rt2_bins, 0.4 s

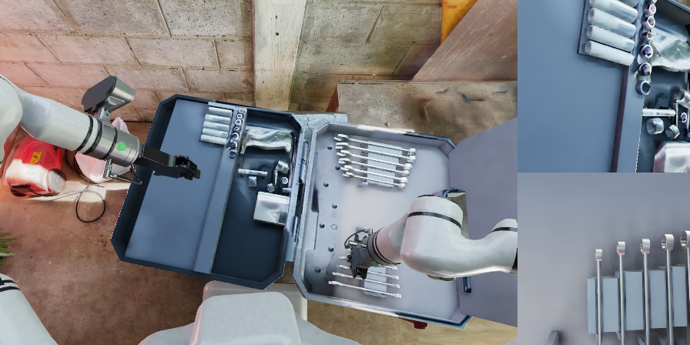R 178 -220 36, -7 -1 -100, -98 17 6, 3. L 342 138 142, 0 -55 -84, -1 -84 55, 17. Camera 152 0 705, 33 -1 -94, 1 -100 1

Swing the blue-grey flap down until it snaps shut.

0 128 128 127 127 128 128 180 128 128 128 128 128 128 184
